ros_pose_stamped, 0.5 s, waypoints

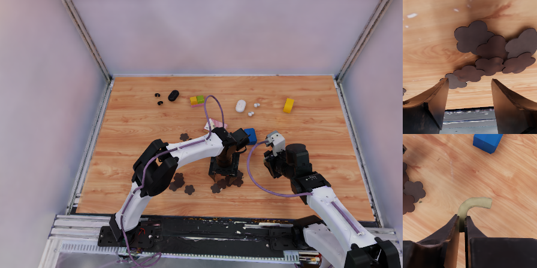R 254 -206 94, 67 42 -61, 54 -84 2, 9. L 216 -43 30, 1 -3 -100, -15 -99 3, 52. Camera -144 -19 973, 51 6 -86, 2 -100 -5
right_pose: {position: {x: 0.2538, y: -0.2061, z: 0.0938}, orientation: {x: -0.859, y: -0.259, z: -0.426, w: 0.116}}
right_gripper: {position: 0.0089}
left_pose: {position: {x: 0.2156, y: -0.0432, z: 0.0297}, orientation: {x: 0.997, y: -0.076, z: 0.004, w: 0.017}}
left_gripper: {position: 0.0525}

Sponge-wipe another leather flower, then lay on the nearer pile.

right_pose: {position: {x: 0.2538, y: -0.2061, z: 0.0940}, orientation: {x: -0.859, y: -0.259, z: -0.426, w: 0.116}}
right_gripper: {position: 0.0000}
left_pose: {position: {x: 0.2119, y: -0.0408, z: 0.0144}, orientation: {x: 0.997, y: -0.076, z: -0.004, w: 0.010}}
